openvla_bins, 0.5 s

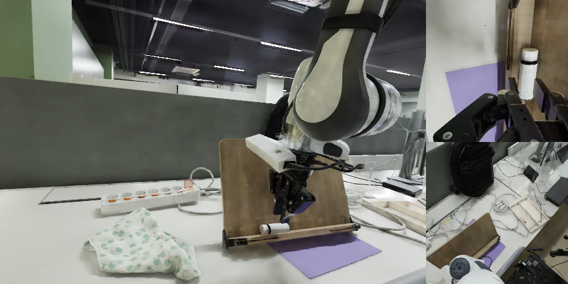R 162 170 497, -13 95 29, -27 -32 91, 26. Camera 308, 7 -99 -12

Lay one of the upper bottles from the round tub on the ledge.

128 128 128 128 128 128 76
